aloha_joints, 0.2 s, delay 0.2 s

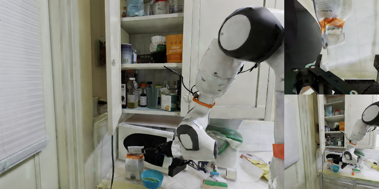R joints 25 2 -34 -149 144 129 -156, 575 -11 201, 91 29 -30, -27 96 12, 88. Camera -64 418 568, 85 -52 -11, -52 -85 1
[0.431, 0.035, -0.599, -2.609, 2.520, 2.256, -2.720, 1.00]

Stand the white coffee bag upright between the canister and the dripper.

[0.427, 0.091, -0.603, -2.597, 2.572, 2.181, -2.771, 1.00]
